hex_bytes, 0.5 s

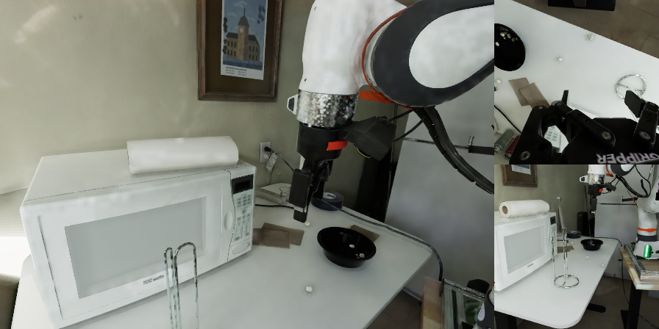R 125 206 412, 1 99 14, -55 13 -82, 89. Camera 520, 1 29 96, 100 -4 0

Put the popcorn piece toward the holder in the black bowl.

97185EBC776181456082D
